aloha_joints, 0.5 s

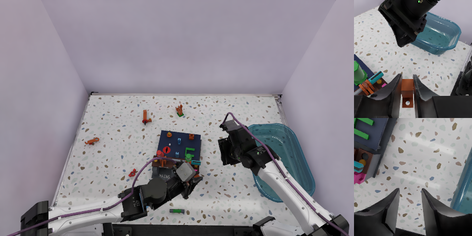R joints 26 72 64 -47 5 7, 277 -178 181, 55 18 -82, 31 -95 0, 34. L joints -71 66 41 18 -16 -7, 168 -52 255, 57 -81 -13, -81 -58 9, 18. Camera -94 14 996, 56 1 -83, 1 -100 -1
[-1.237, 1.152, 0.714, 0.308, -0.273, -0.117, 0.21, 0.454, 1.261, 1.120, -0.815, 0.083, 0.116, 0.39]

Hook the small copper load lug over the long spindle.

[-1.261, 1.133, 0.614, 0.211, -0.485, -0.051, 0.00, 0.454, 1.261, 1.120, -0.815, 0.083, 0.116, 0.40]
